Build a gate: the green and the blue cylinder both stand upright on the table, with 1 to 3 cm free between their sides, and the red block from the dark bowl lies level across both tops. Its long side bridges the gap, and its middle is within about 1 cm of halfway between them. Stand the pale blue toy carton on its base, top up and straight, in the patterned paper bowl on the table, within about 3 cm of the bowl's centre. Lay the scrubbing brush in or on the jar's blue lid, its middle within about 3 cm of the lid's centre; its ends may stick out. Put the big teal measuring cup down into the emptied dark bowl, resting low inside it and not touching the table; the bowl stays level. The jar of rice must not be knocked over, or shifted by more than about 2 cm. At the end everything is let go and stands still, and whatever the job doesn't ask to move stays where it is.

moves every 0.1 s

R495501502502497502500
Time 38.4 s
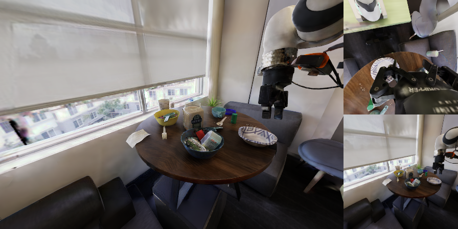C523 R583552337487593466414472456088e672474272

R489501504503493503500
R477503509506487506500
R467505512508483508500
R462505515509480510494
R461504516510478510494
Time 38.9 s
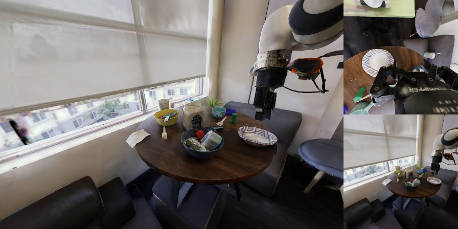C523 R576553339484594471425469441085e670474273

R462503517510478511493
R463502517510478511500
R463502516509477511500
R462501516509477511500
R462501515509477511495
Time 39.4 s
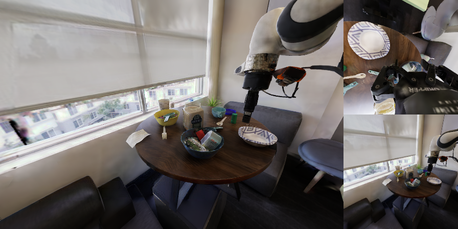C523 R564555344478595479449471419080e666474277

R462501515509478511495
R462501515509479511500
R464501514508481510500
R467500513506484509500
R474499510504489506500
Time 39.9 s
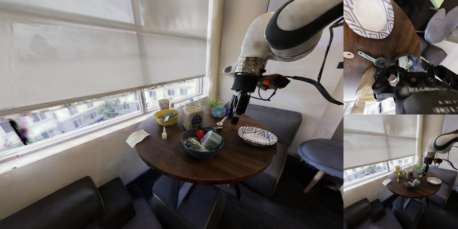C523 R553556348472595483472476407075e662474281

R477499510503490506500
R479498509503491505500
R480498508503491505500
R481498508503492505500
R483498507502493505500
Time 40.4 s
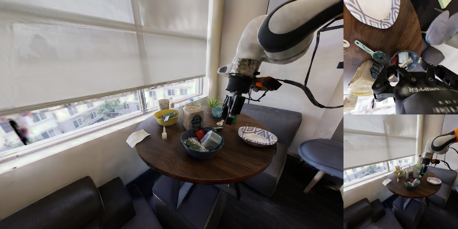C523 R549557350470594484482478404075e659474283

R483499507502494505500
R483499507502494504500
R484498507502494504500
R486498506501495503500
R489497505501497503500
